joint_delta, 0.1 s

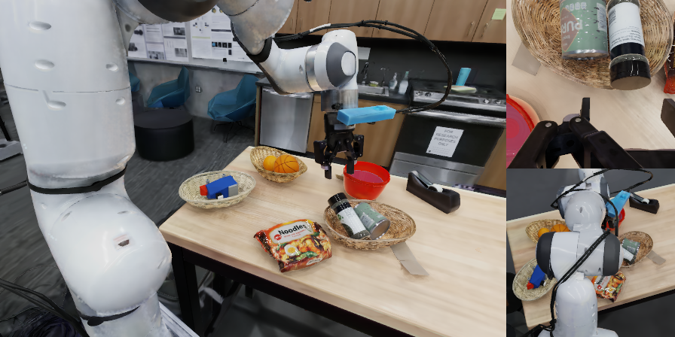R joints -10 5 -3 -115 -16 115 -62, 521 -183 142, -15 -23 -96, -83 55 0, 70. Camera -109 -322 497, 73 48 -49, 56 -83 2

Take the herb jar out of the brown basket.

R505488501480469494522499
